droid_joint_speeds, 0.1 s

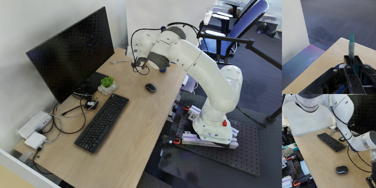R joints -5 64 -33 -83 -29 104 -49, 391 -479 106, -77 -51 -37, -55 83 0, 9. Camera 157 602 930, 26 -61 -75, -92 -39 0

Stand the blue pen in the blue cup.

[0.01, -0.01, 0.00, -0.02, 0.00, 0.01, 0.00, 0.43]
